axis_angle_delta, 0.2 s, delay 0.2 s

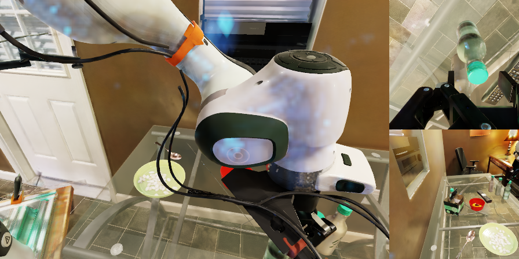R 615 -222 169, 24 1 -97, -6 100 0, 59. Camera 338 -379 544, 33 80 -51, 93 -38 1

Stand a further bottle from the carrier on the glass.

position: -0.1 4.3 6.2; rotation: 0.19 0.97 0.17 1.0; gripper: 6.0
